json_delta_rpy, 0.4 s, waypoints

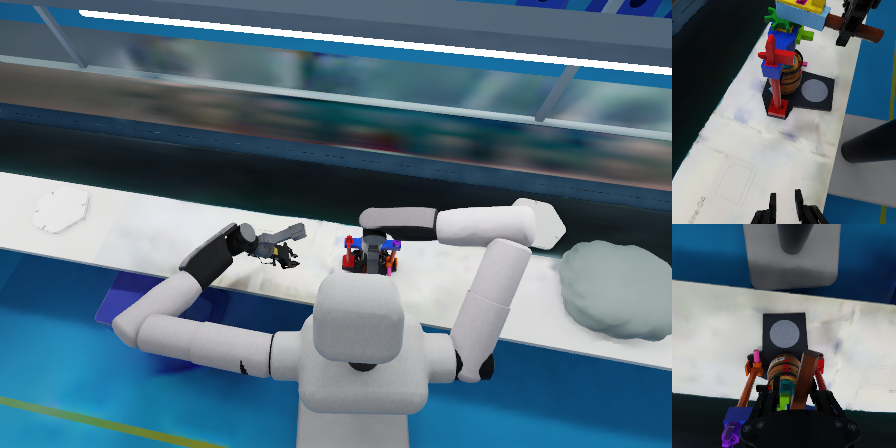R 313 -36 215, 0 0 -100, 6 100 0, 33. L 354 212 164, 12 -48 -87, -97 -24 -1, 23. Camera -113 34 1297, 47 3 -88, 2 -100 -2

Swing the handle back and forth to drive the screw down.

{"right": {"position": {"x": 30.7, "y": -92.6, "z": 0.8}, "rotation": {"roll": 0.3, "pitch": 0.4, "yaw": 29.4}}, "left": {"position": {"x": 0.1, "y": 0.2, "z": 0.1}, "rotation": {"roll": -0.3, "pitch": -0.1, "yaw": -0.2}, "grip": 0.33}}
